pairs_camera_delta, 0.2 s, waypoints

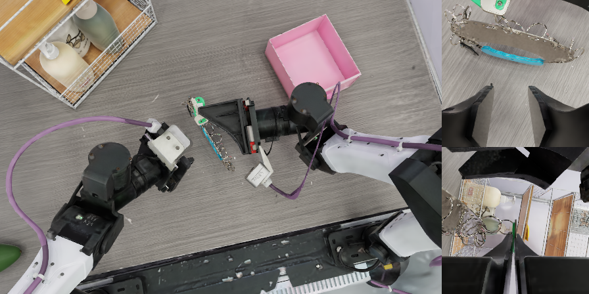R -29 -61 609, -99 17 2, -2 1 -100, 4. L -79 9 658, 64 -48 60, 68 72 -14, 41. Camera 764, 0 -18 -98

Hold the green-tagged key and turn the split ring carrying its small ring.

R: grip=-4 | L: grip=+1
